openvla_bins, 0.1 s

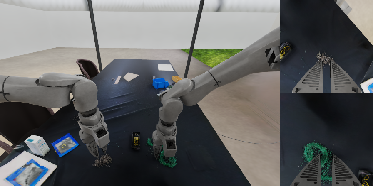R 109 325 581, -1 87 50, -100 1 -4, 35. L -181 274 517, -1 87 50, -73 34 -59, 22. Base. Camera 589, 1 -87 -50

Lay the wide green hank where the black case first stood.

128 128 129 128 128 128 6 128 128 128 128 128 128 46 128 128 128
